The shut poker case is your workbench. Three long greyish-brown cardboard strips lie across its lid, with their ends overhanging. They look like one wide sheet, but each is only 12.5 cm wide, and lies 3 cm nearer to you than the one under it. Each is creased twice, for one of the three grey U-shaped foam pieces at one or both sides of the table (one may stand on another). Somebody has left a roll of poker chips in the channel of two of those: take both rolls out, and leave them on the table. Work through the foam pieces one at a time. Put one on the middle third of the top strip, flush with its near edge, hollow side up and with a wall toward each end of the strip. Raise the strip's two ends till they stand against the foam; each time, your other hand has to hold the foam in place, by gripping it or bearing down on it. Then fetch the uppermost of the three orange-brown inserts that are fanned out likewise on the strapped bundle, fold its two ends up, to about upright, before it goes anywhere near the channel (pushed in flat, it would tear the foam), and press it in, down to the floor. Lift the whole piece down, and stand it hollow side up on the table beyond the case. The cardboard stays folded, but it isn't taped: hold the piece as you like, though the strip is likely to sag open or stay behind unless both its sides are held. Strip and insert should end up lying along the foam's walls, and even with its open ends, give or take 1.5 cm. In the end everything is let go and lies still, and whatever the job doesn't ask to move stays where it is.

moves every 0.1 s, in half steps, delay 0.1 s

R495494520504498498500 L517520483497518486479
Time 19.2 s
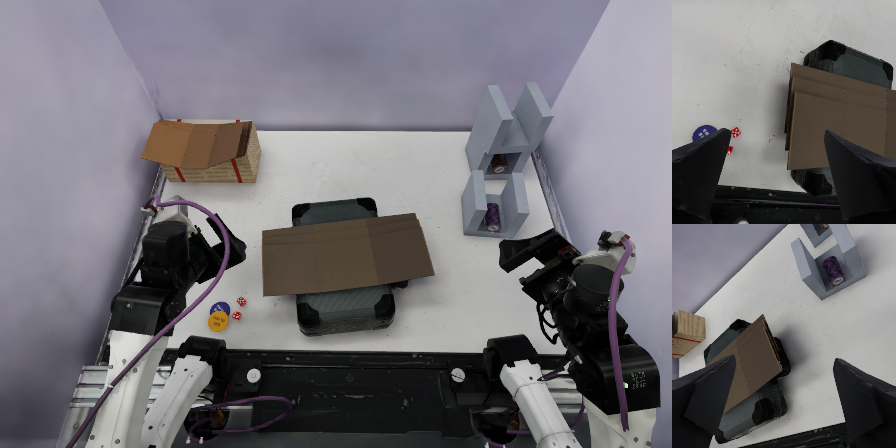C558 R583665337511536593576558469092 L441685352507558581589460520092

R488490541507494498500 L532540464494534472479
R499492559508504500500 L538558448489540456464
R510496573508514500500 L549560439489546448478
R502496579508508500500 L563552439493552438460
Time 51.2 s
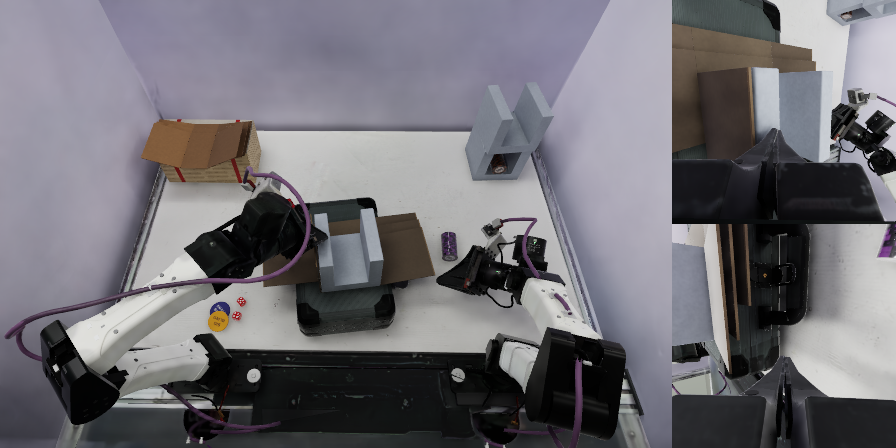C558 R555719351428549550559580506000 L493682359549556567571430506000

R460490495497500506500 L491520495495500509500
R480492503497502506500 L491520495495500509500
R497494511496506504500 L491520495495500509500
R502496510499504504500 L491520495495500509500
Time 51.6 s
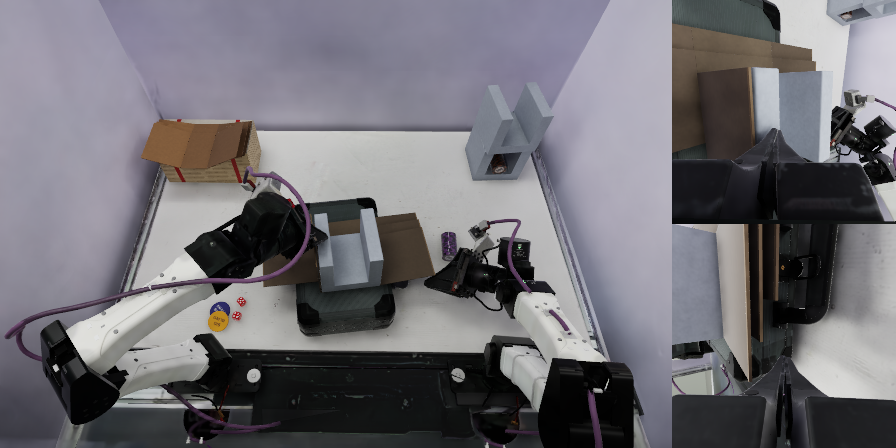C558 R550718350427548548558581507000 L493682359549556567571430506000

R502496507 L491520495495500509500
R500496506 L491520495495500509500
R500496506 L491520495495500509500
R500496503 L491520495495500509500
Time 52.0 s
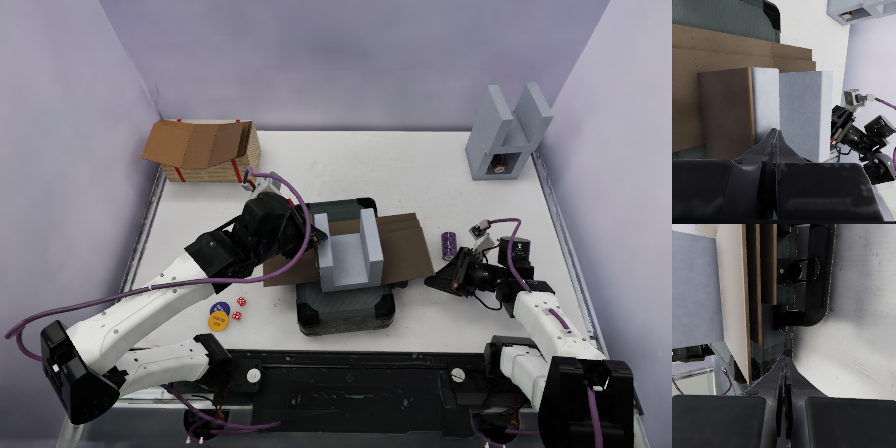C558 R550718350427548549558581506000 L493682359549556567571430506000

R499496501 L491520495495500509500
R499496499 L490520496495500509500
R499496499 L490520496495500509500
R499496499 L491520495495500509500
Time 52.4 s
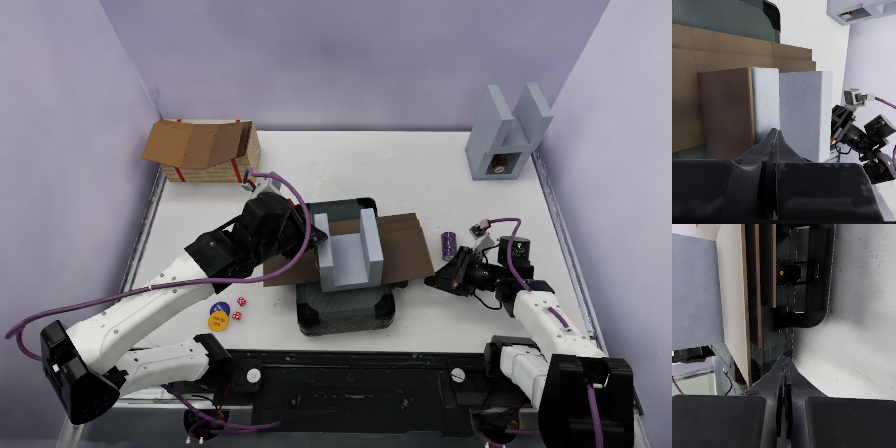C558 R550718350427548549558582506000 L493682359549556567571430506000

R499496499 L493520493495500509500
L493520493495500509500
L491520495495500509500
L490520496495500509500
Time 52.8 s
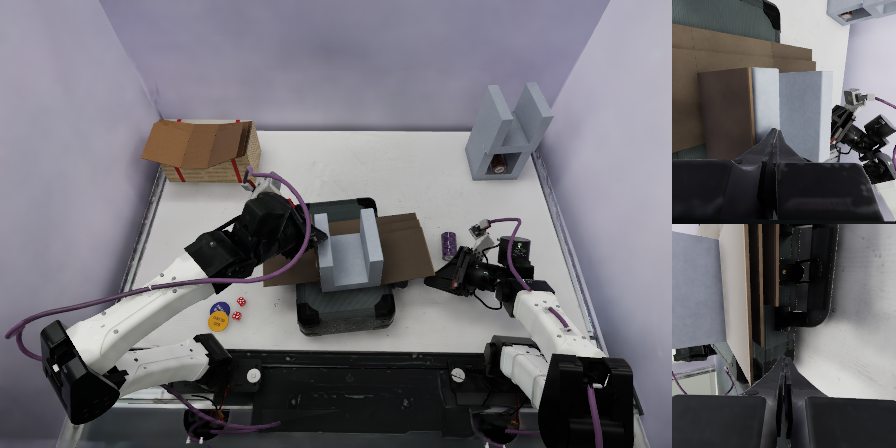C558 R550718350426547548557582506000 L493682359549556567571430506000

L490520496495500509500
R497486494494502500500 L491520495495500509500
R494474489490502502500 L493520493495500509500
R493454490490502502500 L493520493495500509500
R493438499492504500500 L491520495495500509500
R487422507493506499500 L490518496495500509500
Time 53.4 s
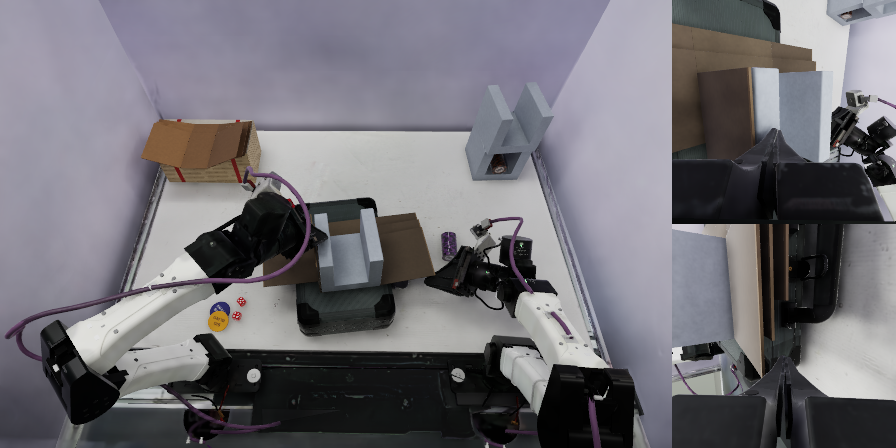C558 R549713350426547548556583504000 L493682359549556567571430506000

R483416512494508497500 L490520496495500509500
R470408526496512496500 L491520495495500509500
R459402541498516496500 L493520493495500509500
R438406548501514496500 L493520493495500509500
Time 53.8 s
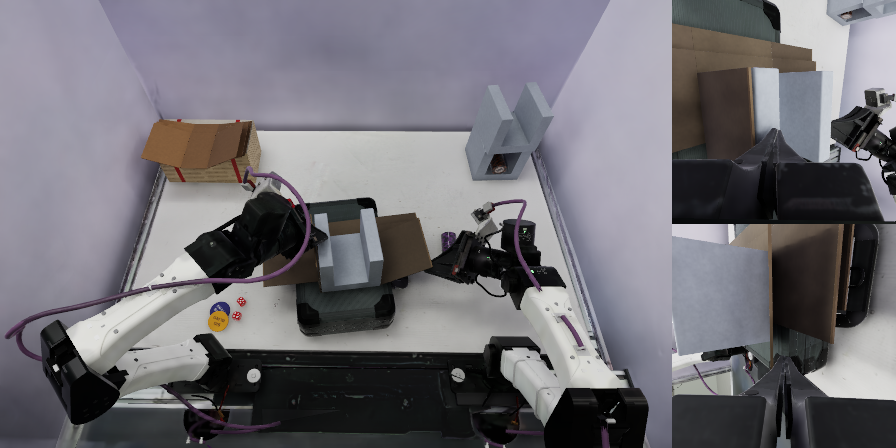C558 R544698352426546549555583505000 L493682359549556567571430506000

R427412557501516496500 L491520495495500509500
R419434556501514496500 L490520496495500509500
R418446555504514498500 L490520496495500509500
R426462540507510498500 L491520495495500509500
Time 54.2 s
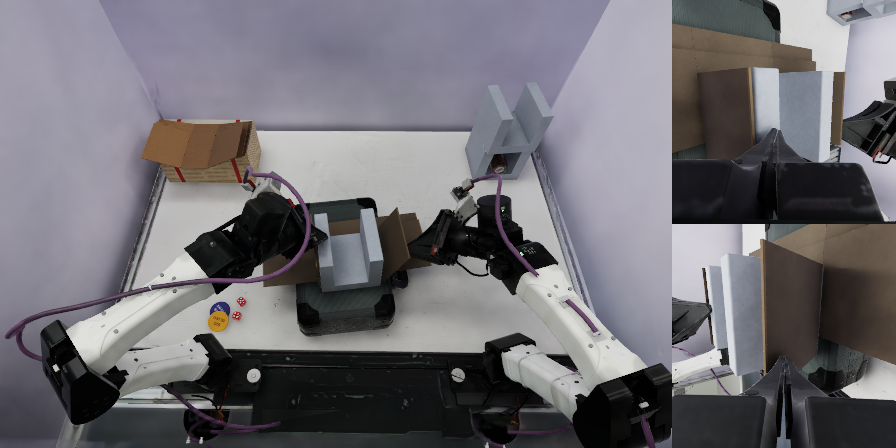C558 R531689356426549546557582504000 L493682359549556567571430506000

R433468527508504500500 L493520493495500509500
R457470525511506500500 L493520493495500509500
R477472525510508501500 L491520495495500509500
R492474526510510501500 L490520496495500509500
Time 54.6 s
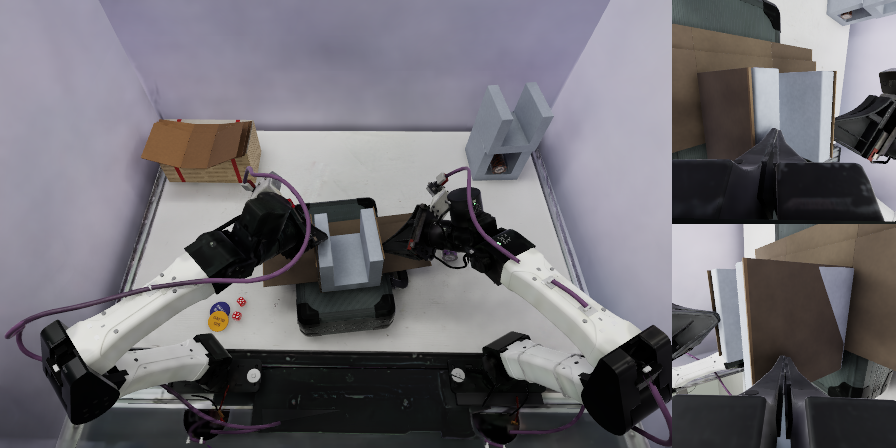C558 R523688356425550544557582504000 L493682359549556567571430506000

R494472521511508503500 L490520496495500509500
R492474520513506501500 L491520495495500509500
R493474519513506501500 L493518493495500509500
R512468508508500500500 L496510496497500506500
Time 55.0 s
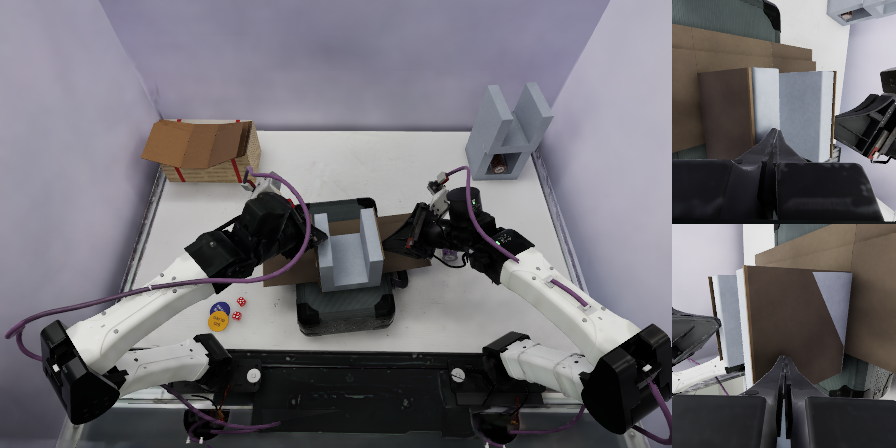C558 R523688358427550546558582503000 L493682359549556567571430506000

R528462496503494500500 L496498499
R545456493500492500500 L496492499499500504500
R556458490497492500500 L496484499
R560462486496492499500 L490474496497500506500
